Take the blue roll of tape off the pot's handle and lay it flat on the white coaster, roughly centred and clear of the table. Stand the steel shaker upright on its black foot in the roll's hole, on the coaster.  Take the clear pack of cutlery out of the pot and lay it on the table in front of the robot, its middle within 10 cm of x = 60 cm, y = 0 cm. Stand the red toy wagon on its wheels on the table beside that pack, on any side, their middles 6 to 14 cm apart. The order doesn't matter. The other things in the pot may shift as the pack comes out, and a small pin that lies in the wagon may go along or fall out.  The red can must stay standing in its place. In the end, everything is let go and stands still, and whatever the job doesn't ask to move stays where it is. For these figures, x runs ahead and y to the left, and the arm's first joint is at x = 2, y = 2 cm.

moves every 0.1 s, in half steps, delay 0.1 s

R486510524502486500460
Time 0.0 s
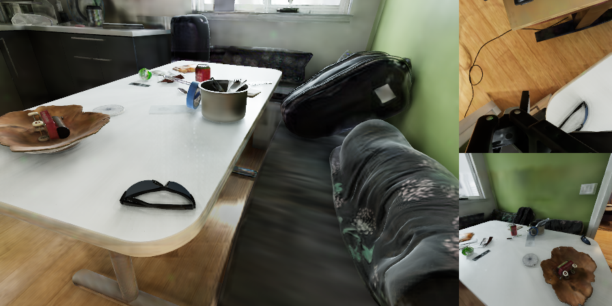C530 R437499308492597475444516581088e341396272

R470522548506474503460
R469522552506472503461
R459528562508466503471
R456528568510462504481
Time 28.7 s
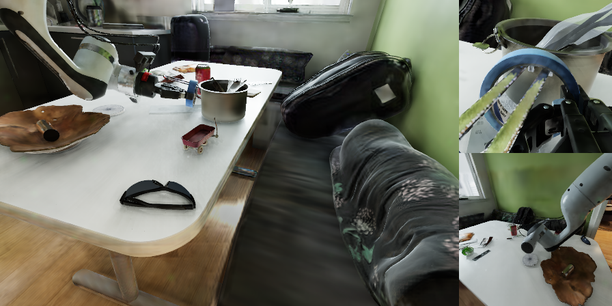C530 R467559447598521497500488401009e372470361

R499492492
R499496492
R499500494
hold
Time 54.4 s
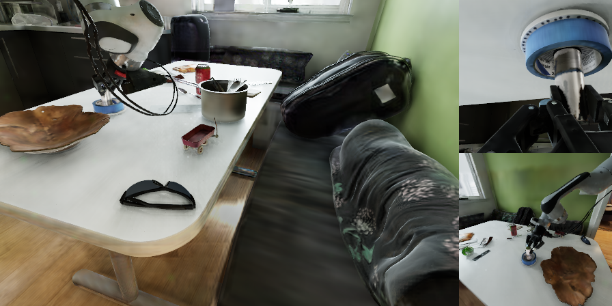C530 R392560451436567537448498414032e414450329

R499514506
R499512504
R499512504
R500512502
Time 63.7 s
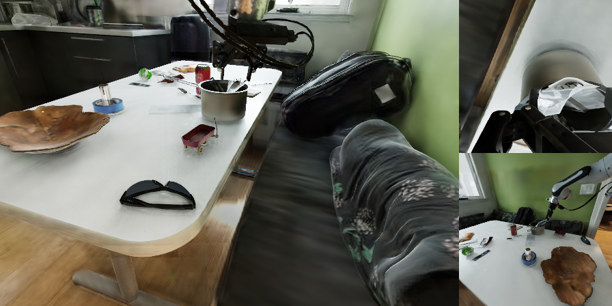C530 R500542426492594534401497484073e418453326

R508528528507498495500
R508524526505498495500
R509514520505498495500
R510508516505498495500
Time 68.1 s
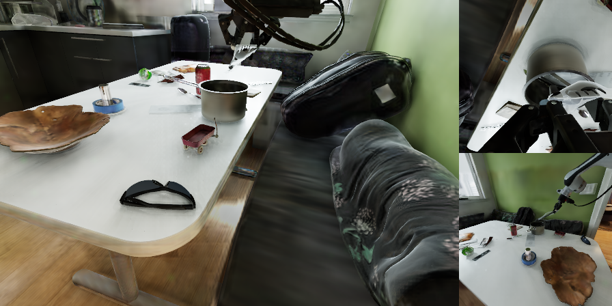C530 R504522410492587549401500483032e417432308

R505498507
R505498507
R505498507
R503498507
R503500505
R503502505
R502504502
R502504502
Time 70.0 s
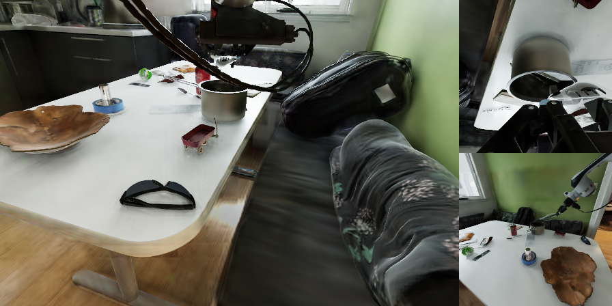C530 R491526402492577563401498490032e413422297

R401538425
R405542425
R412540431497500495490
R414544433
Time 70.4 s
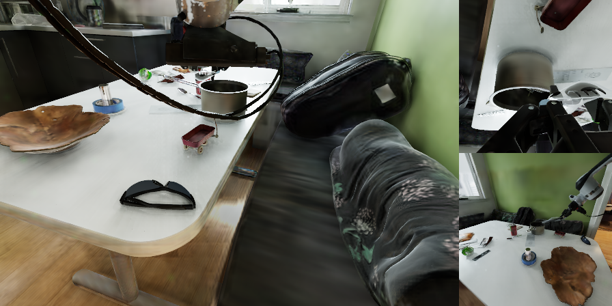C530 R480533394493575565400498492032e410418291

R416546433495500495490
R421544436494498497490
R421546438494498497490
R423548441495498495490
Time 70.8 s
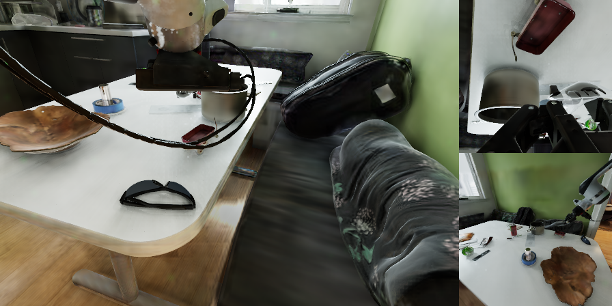C530 R470541387493575565400498492032e409417287

R426548445
R428554447
R429560450
R435558455
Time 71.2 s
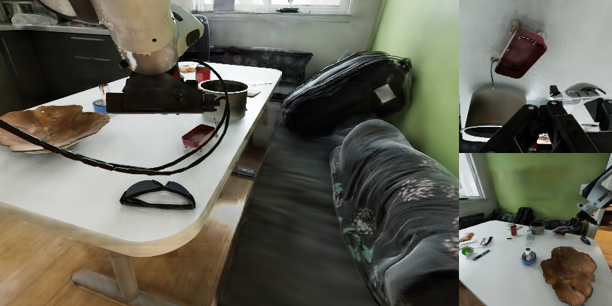C530 R461549380494576564400499493032e411418283

R445562463
R454564470
R468546483
R477542492
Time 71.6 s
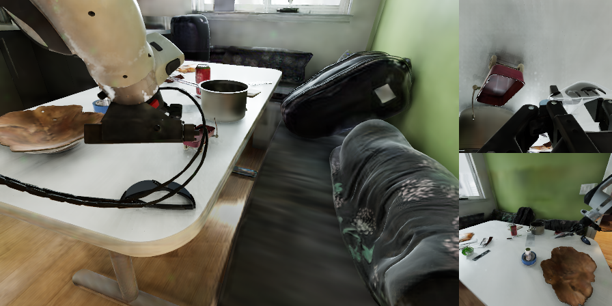C530 R455559374494577563400499492032e416424278

R484538497
R492534501
R498520502
R500518502
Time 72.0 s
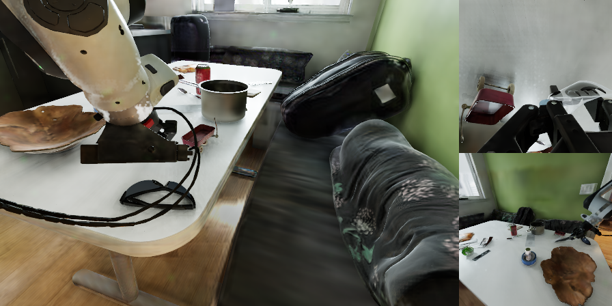C530 R452567373494577563400498492032e421431275

R500518498
R501518496
R501518496
R501518494
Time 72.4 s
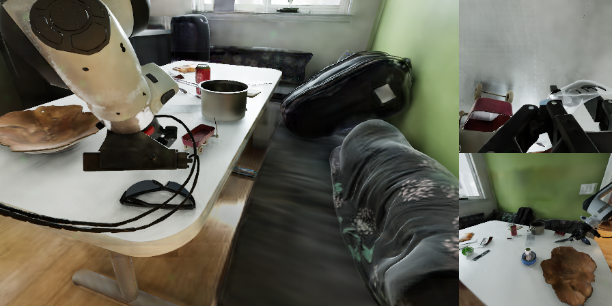C530 R452570374494577564400498493032e423435273

R503518494
R503518494
R503514494
R501510494
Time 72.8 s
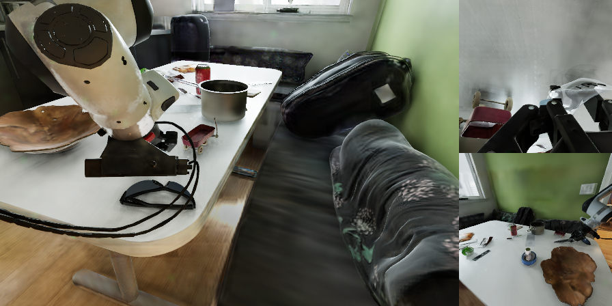C530 R452572374494576565400498493032e425438273

R501504494
R501500494
R503498492
R503498492
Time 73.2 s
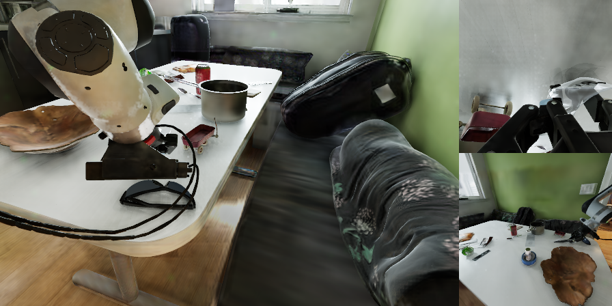C530 R452573374494576565400498493032e426439272

R501498492
R497498493
R495498495
R493498495
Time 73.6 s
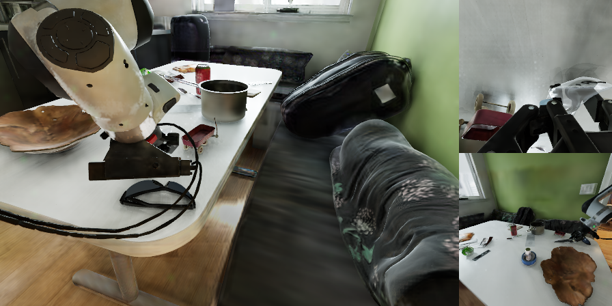C530 R453573374495577564400500492032e426440272

R492498497
R494498499
R494496501
R496496501
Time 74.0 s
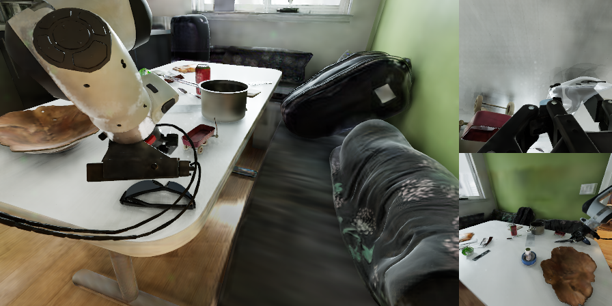C530 R453574373495577564400500491032e426439272

R497496504
R499496504
R501496504
R504496503
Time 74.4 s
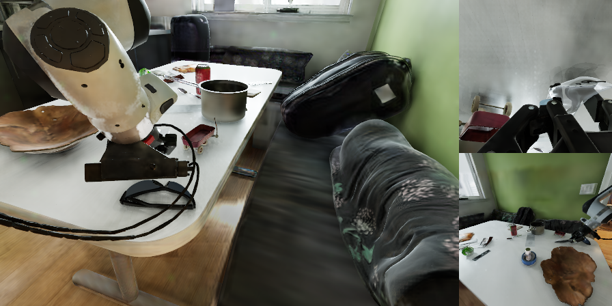C530 R452573373494577564400500491032e426439272

R504498503
R504498503
R502498502502502502523
R502498500502500502523
R502498500502500500523
R502498500500500500515
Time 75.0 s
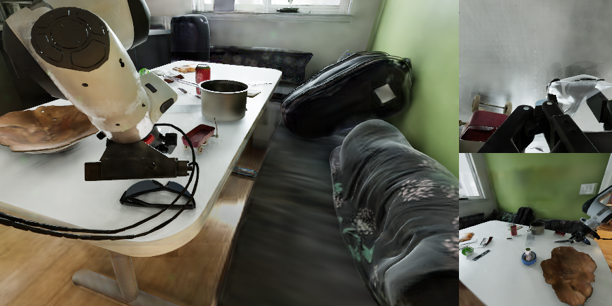C530 R452573373494577564400500492044e426439272

R502498500500500500506
hold
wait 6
R502480488
R502462476
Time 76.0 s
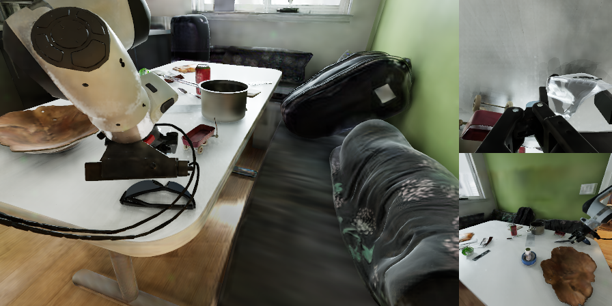C530 R452573373495577564400500492055e425439271

R504440466
R499424455
R491402456
R486386461
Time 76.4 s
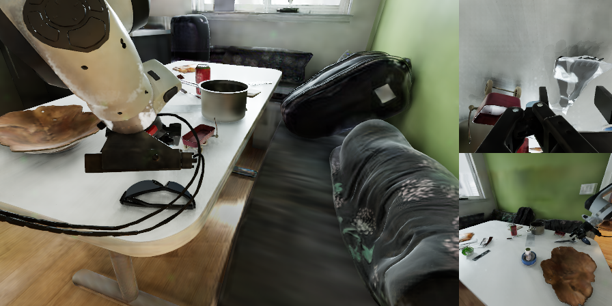C530 R455565371495575566400500493055e421432270

R482374465494498501500
R481372466492498499500
R481410466490498498500
R483452469490500498500
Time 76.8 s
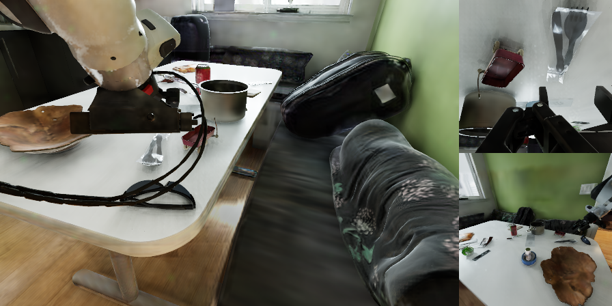C530 R455547370494574567400499492055e409417270

R484486473492500499500
R489498482
R494500489
R497498491
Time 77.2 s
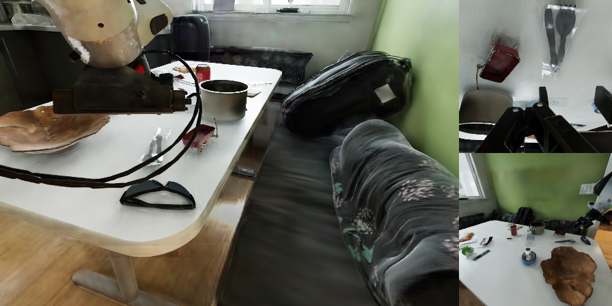C530 R453543367494576564400500491055e401410273

R501496494
R501496496
hold
hold
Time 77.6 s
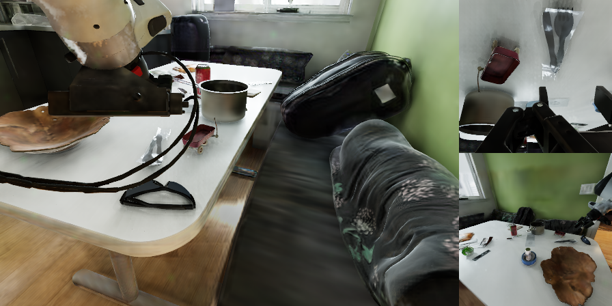C530 R453543366494576564400499492055e401410273

hold
hold
hold
hold
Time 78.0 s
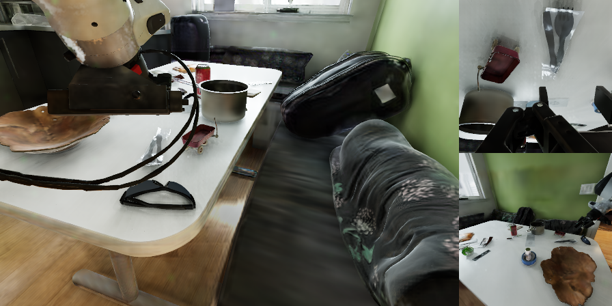C530 R453543366494576564400500492055e400410273

hold
hold
hold
hold
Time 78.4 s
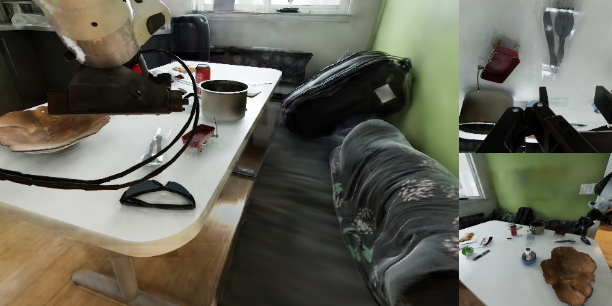C530 R453543366494576564400500491055e400410273

hold
hold
hold
hold
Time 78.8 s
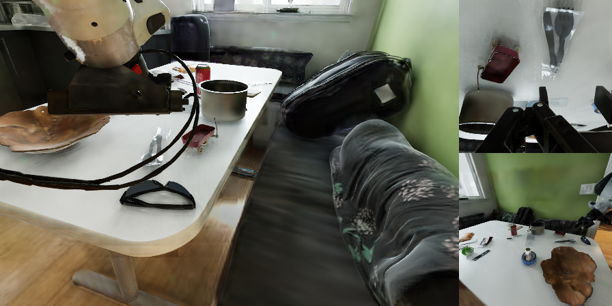C530 R453543366494576564400500491055e400410273

hold
hold
hold
hold
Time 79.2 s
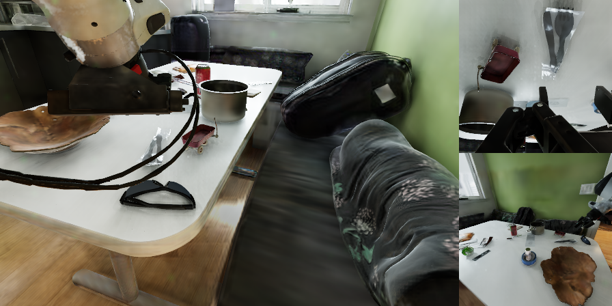C530 R453543366494576564400500491055e400410273

done
